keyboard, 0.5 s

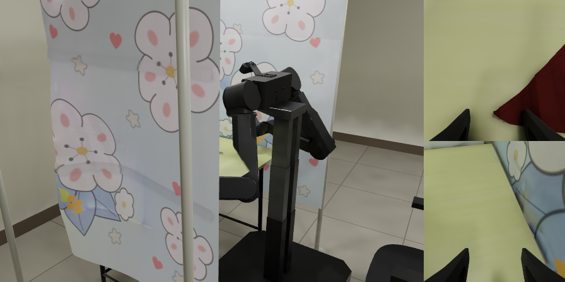R 213 700 2040, -58 49 65, 74 0 67, 49. L -280 781 1404, -63 66 41, 56 1 83, 50. Camera 795, 0 34 94, 100 0 0

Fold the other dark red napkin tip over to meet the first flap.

L> d4 r1 w7 x50
